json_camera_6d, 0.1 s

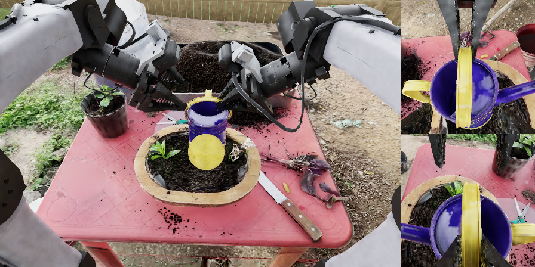R 43 -62 487, -80 33 50, 4 -81 59, 16. L -37 -75 474, 85 34 39, -5 80 -59, 54. Camera 574, -1 -68 -73
{"right": {"position": [0.043, -0.062, 0.487], "rotation": [-0.592, -0.491, -0.639, 0.036, -0.808, 0.588], "gripper": 0.016}, "left": {"position": [-0.037, -0.075, 0.474], "rotation": [0.519, -0.486, -0.704, -0.052, 0.804, -0.593], "gripper": 0.054}}

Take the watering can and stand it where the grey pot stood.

{"right": {"position": [0.044, -0.062, 0.486], "rotation": [-0.596, -0.490, -0.636, 0.040, -0.809, 0.586], "gripper": 0.000}, "left": {"position": [-0.027, -0.069, 0.483], "rotation": [0.537, -0.491, -0.686, -0.037, 0.798, -0.601], "gripper": 0.055}}
